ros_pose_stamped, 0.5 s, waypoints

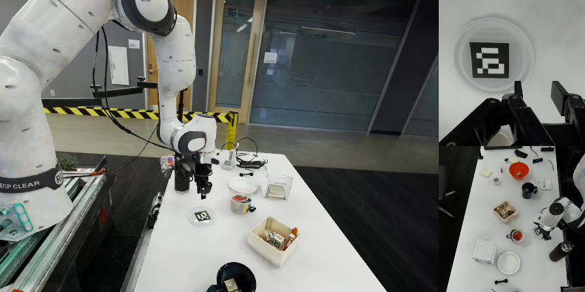R 453 231 73, 3 2 -100, -31 95 1, 38. Camera 348 -519 615, 19 90 -38, 98 -16 10
pose: {position: {x: 0.4531, y: 0.2315, z: 0.0734}, orientation: {x: -0.157, y: 0.987, z: 0.009, w: 0.019}}
gripper: {position: 0.0383}

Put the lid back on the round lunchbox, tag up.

pose: {position: {x: 0.4474, y: 0.2291, z: 0.0746}, orientation: {x: -0.162, y: 0.987, z: 0.007, w: 0.026}}
